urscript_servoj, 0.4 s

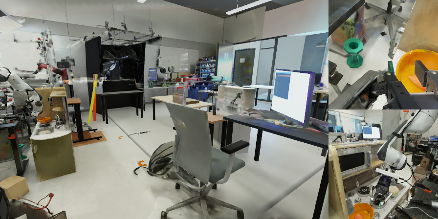R joints -31 53 31 -118 35 133 22, 461 176 134, -26 79 -56, 89 42 17, 36. Camera 920 -2489 691, 47 86 -22, 88 -48 0
servoj([-0.5461, 0.9278, 0.5366, -2.0508, 0.6108, 2.3277, 0.3886])
rq_move(150)

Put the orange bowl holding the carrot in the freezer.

servoj([-0.5371, 0.9737, 0.5275, -2.0225, 0.5963, 2.3503, 0.3457])
